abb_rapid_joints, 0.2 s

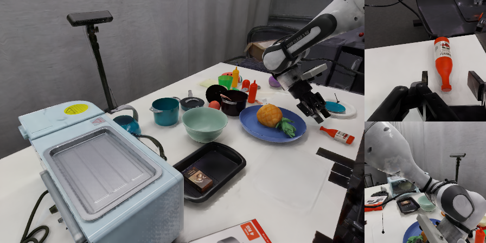R joints -31 49 4 -83 -18 79 -14, 380 -298 60, -81 13 -57, 16 99 0, 58. Camera 312 577 498, 57 -62 -54, -74 -67 -1
MoveAbsJ [-31.4,48.8,3.5,-83.5,-18.2,79.0,-13.9], vmax, fine, tool0;
g_MoveTo 57.5;

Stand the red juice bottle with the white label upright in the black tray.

MoveAbsJ [-32.0,46.3,3.6,-89.5,-18.5,83.1,-13.3], vmax, fine, tool0;
